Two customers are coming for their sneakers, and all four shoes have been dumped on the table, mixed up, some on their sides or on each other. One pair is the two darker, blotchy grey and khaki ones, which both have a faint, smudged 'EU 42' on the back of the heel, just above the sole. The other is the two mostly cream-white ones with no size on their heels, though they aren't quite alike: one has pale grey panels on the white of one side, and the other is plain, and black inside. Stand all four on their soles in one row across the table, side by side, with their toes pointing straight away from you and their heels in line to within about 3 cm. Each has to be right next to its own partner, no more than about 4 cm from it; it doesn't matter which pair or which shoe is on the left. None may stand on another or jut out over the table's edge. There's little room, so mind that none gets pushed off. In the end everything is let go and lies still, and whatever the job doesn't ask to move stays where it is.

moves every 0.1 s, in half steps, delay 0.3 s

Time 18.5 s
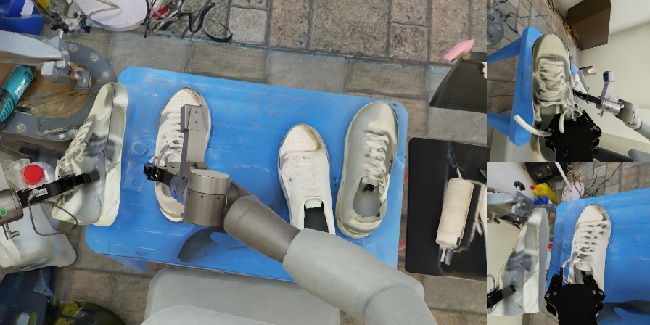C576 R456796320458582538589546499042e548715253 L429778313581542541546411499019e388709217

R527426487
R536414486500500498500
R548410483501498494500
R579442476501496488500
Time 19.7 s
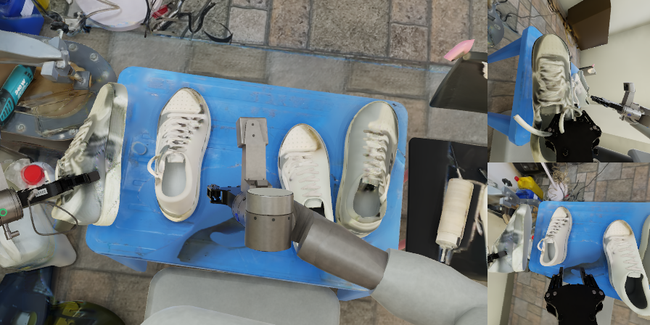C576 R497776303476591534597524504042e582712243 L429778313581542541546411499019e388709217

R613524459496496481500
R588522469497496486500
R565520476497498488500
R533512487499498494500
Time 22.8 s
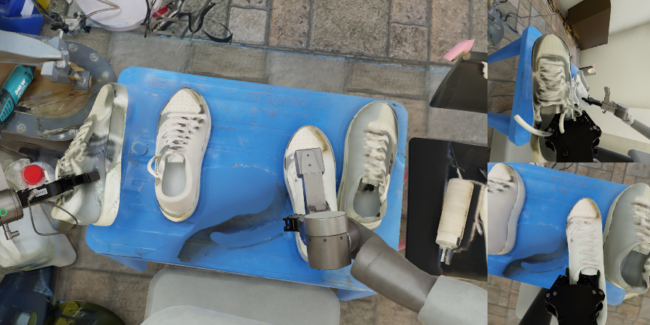C576 R527797295492596528599506509013e594709234 L429778313581542541546411499019e388709217

R495468506
R495484508
R497494506
R498494504
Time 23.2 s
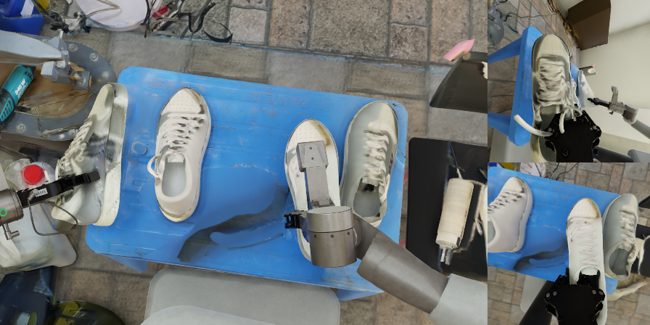C576 R527787296492596528599506509013e596707234 L429778313581542541546411499019e388709217

R498494504
R496494504
R496496504
hold
hold
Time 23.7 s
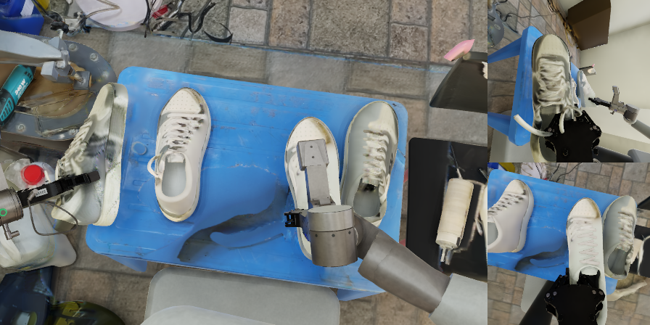C576 R527787296492595529599506509013e596708234 L429778313581542541546411499019e388709217

R479498512502504500490
R458498522502506500490
R426500535502508502490
R409500545502510502490
R394498552502512502490
R390498553502512502490
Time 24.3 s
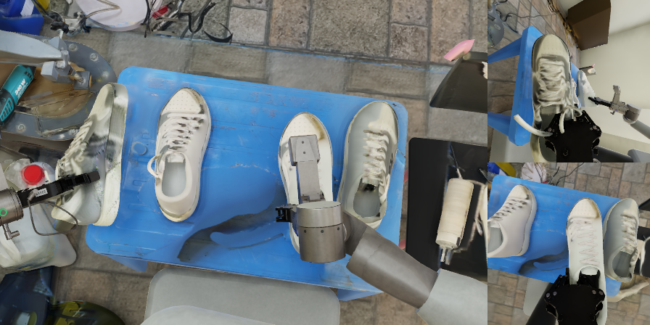C576 R520786300493595530600506505013e589711238 L429778313581542541546411499019e388709217

R390512551504512502490
R397526548504512500490
R420546534500508500490
R439556524500506500490
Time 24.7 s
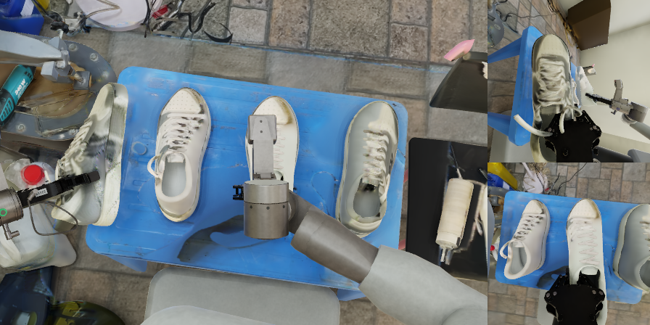C576 R499787311494594533600508496013e570716246 L429778313581542541546411499019e388709217

R475550513
R490538503
R498530502
R500530500
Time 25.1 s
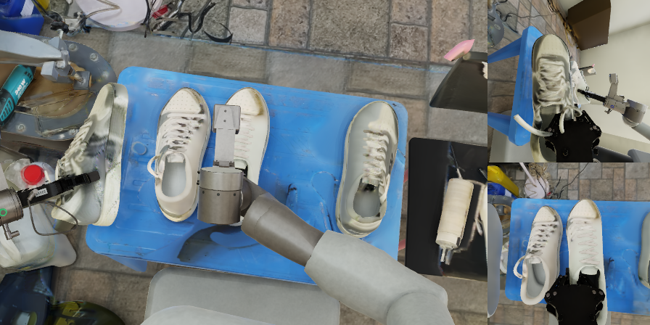C576 R486796316495594534599508491013e555716251 L429778313581542541546411499019e388709217

R500518498
R500508496
hold
hold
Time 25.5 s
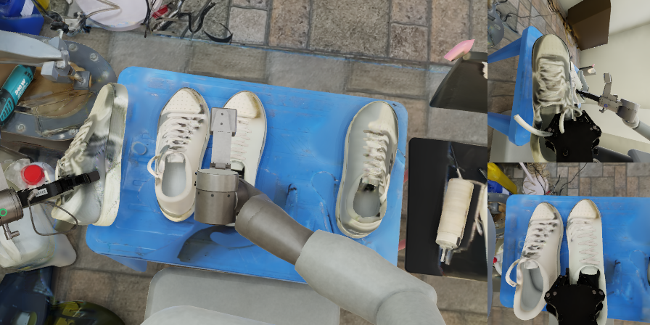C576 R486801317496594534599508491013e552716251 L429778313581542541546411499019e388709217

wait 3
R500498498500500500531 L518486502497502506490
R500496498500500500531 L534474503497504512490
R501474494500500500525 L566448507500508516490
R505456488500500500507 L582438506500510522490
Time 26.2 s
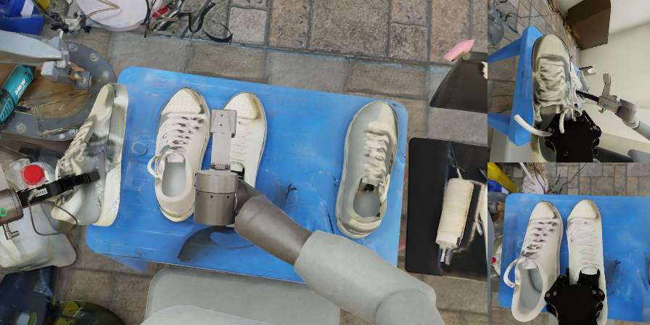C576 R486801317496594534599508491017e552716251 L430779313580545540549413500019e389710216

R501436486 L588436507500512520490e522516496
R504426484 L579442510500510516490e519516508
R527430493 L570458503500510516490
R550440501 L570464501501508514490
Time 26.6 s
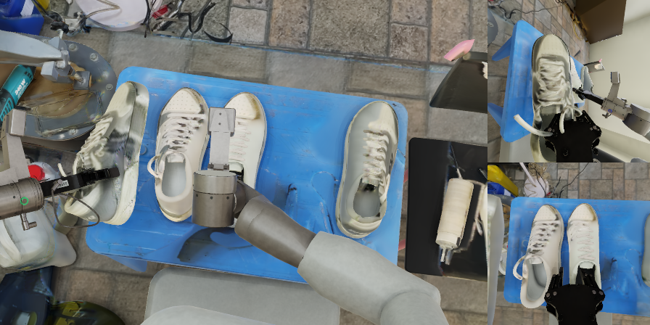C576 R486793315496594534599507491042e555716251 L443769314575557534560420499019e394713214

R591462511504500502500 L572464503503508514490e514512522
R613476517506500505500e608482481 L572468501502508516490e507510529
R631490517506502503500 L581472498500508516490
R631490519506500503500 L587474497502508518490
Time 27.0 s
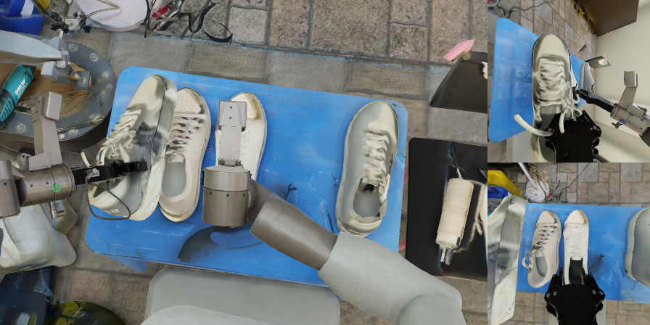C576 R494780315494593536599509492042e566715249 L456763314569566529570428497019e398717217

R629494517504500502500 L607474497504510521490e505506565
R631498515504502502500 L619474494504510522490e507506585
R629500513504502502500 L626484489503510526490
R634502512504500500500 L632488489505508527490
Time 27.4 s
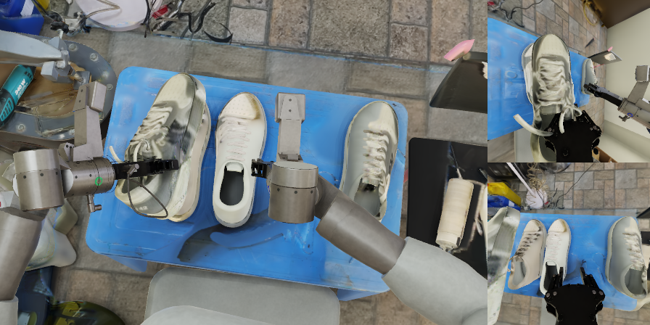C576 R519778319491592539599513493042e586710243 L472759313560575527579439495019e403720225

R634504512504500500500 L628490489508506523490e580520581
R634504510504502502500e558462446 L613496491508504521490e575508574
R630504507504502502500e547464449 L591504495508502521490
R626506505 L589506493506502517490
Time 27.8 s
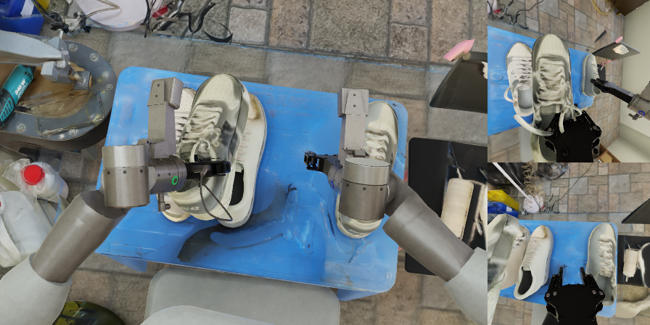C576 R542778322488590542599516494042e601702235 L496758311546585527589455491019e412722241

R602506502500502500500 L591524495508502519490
R580502504502502500500 L592540501512502523490e570462600
R542502500 L593566499512502517490
R520502500 L584582503513502511490
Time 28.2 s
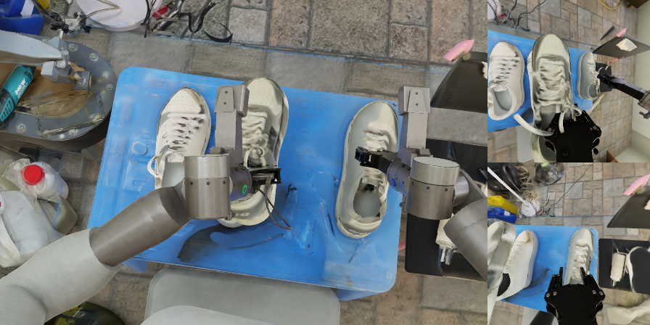C576 R565778323486589544598518494042e609695228 L514761309535589530594467491019e423721256

R502502498 L564604500510500505490
L554612499508500501490
L532606497506500501490
L522594498504500498490
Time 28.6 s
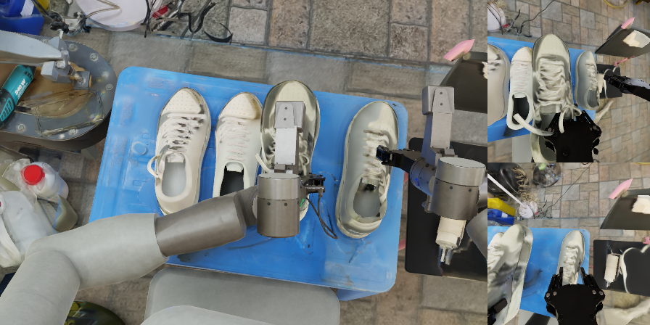C576 R570778324487588545598518494042e611693226 L532776310529588537596473489019e436718265

L510568501
L502550500
L502536500
L502530498
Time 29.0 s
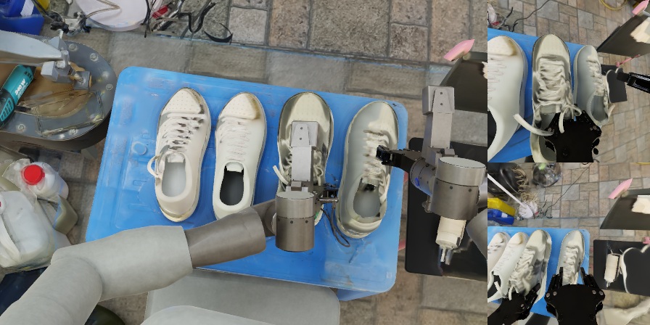C576 R570778324487588545598518494042e611693226 L537794310531587539595472488019e443719262

L500516498
L498508498
L498504498
L498504498
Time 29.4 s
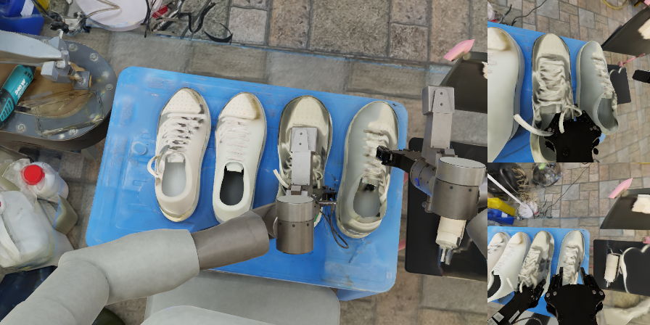C576 R570778324486588545598518494042e611693226 L537800310531587540595472488019e445719261

L498504498
L498504498
hold
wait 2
L506500499500500500518
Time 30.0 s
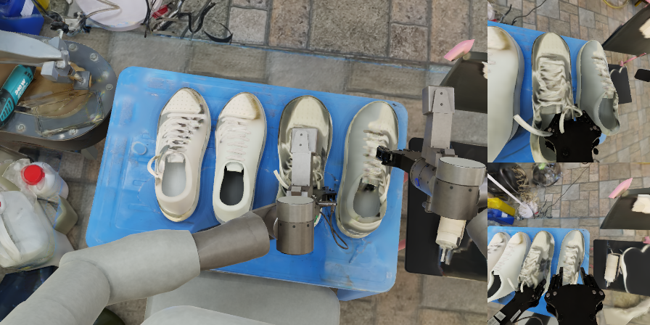C576 R570778324486588545598518494042e611693226 L537800310530587540595472488019e446719261

L512498497500500500518
L518496498502500500515
L522496498
L507472493
L489448489
L483422488
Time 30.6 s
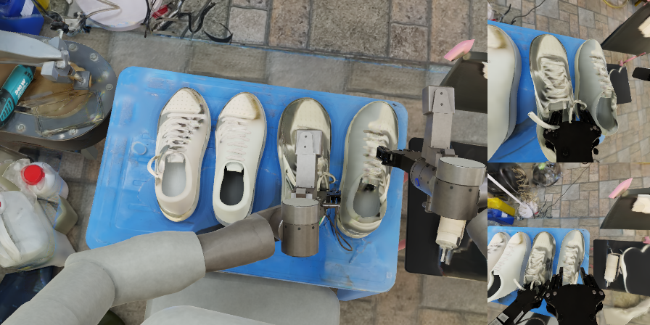C576 R570778324486588545598518494042e611693226 L540800309530587540595473488035e447719261

L482408484
L478390480
L472384475
L476402479
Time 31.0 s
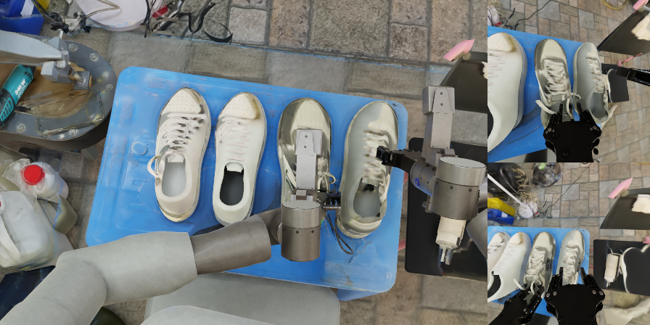C576 R570778324486588545598518494042e611693226 L537787306529587540596474488035e442719261

L480424482
L489460491
L498486498e491494511
Le495494512
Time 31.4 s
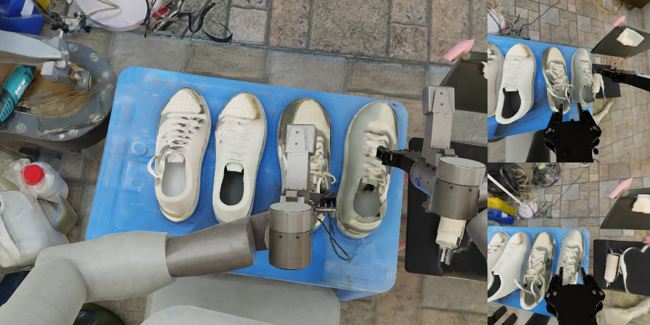C576 R570778324486588545598518494042e611693226 L531768302529587540596473488035e436719262

L497498506
L500496504
hold
hold
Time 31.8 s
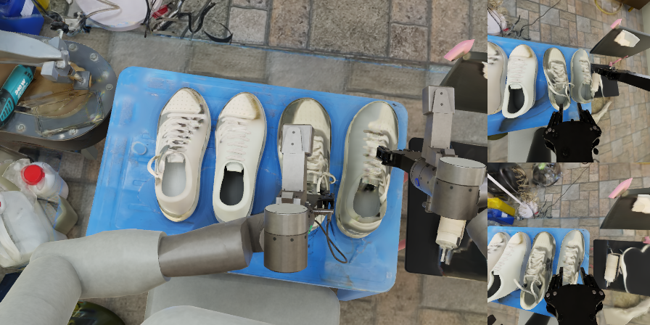C576 R570778324486588545598518494042e611693226 L531767301530587540595473488035e435719263

hold
hold
hold
hold
hold
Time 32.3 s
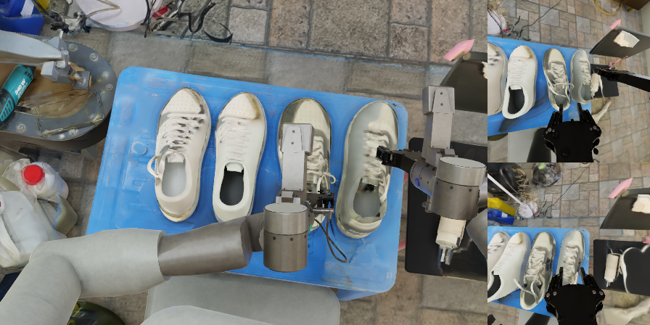C576 R570778324486588545598518494042e611693226 L531766301530586541595473488035e435719264

hold
hold
hold
hold
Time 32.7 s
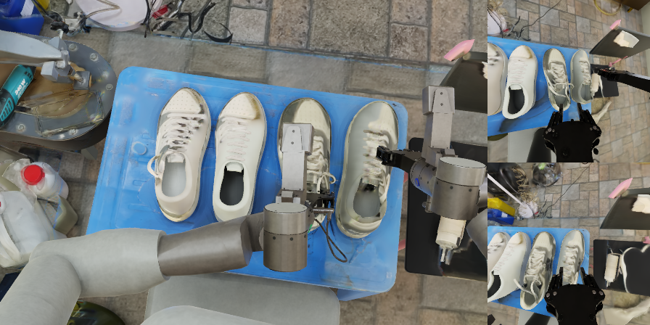C576 R570778324486588545598518494042e611693226 L531766301530586541595473488035e435719264

hold
hold
hold
hold
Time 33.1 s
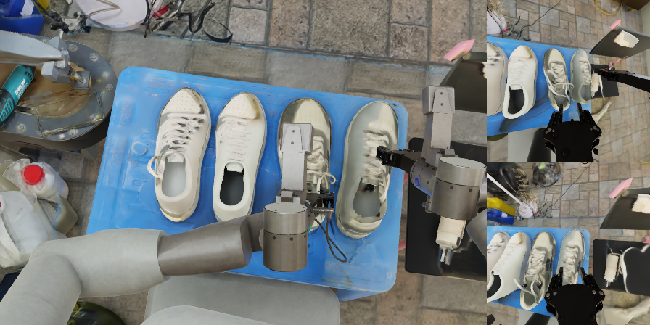C576 R570778324486588545598518494042e611693226 L531766301530586541595473488035e435719264

done
